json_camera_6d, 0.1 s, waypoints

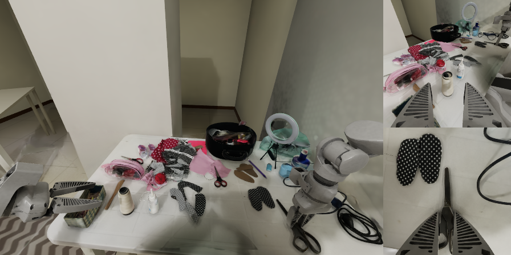R 388 359 577, -1 87 50, 100 -4 9, 32. L -323 219 507, 62 24 74, 64 39 -67, 79. Base. Camera 616, 1 -87 -50
{"right": {"position": [0.388, 0.359, 0.577], "rotation": [-0.094, -0.498, 0.862, 0.995, -0.039, 0.087], "gripper": 0.032}, "left": {"position": [-0.323, 0.219, 0.507], "rotation": [0.450, -0.889, -0.087, 0.638, 0.388, -0.665], "gripper": 0.079}, "base": [0.000, 0.000, 0.000]}

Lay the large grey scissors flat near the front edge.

{"right": {"position": [0.388, 0.358, 0.578], "rotation": [-0.100, -0.506, 0.857, 0.995, -0.041, 0.092], "gripper": 0.036}, "left": {"position": [-0.323, 0.219, 0.507], "rotation": [0.448, -0.890, -0.084, 0.637, 0.383, -0.668], "gripper": 0.080}, "base": [0.000, 0.000, 0.000]}
